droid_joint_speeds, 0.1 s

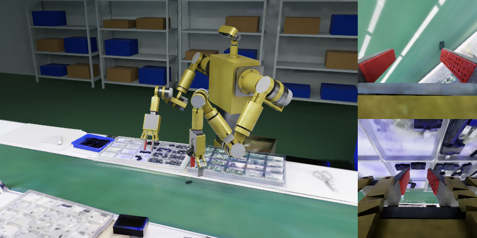R joints -59 96 -148 93 19 -84 11, 516 -30 48, 29 40 -87, -81 59 0, 37. L joints -121 -83 108 -117 -26 143 -33, 408 429 113, 0 -1 -100, -1 -100 1, 83. Camera 958 1672 870, -33 -88 -34, -94 35 0

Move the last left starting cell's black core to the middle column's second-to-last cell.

[0.07, 0.02, 0.02, 0.10, 0.04, -0.14, 0.04, 0.53, 0.00, 0.00, 0.00, 0.00, 0.00, 0.00, 0.00, 0.00]
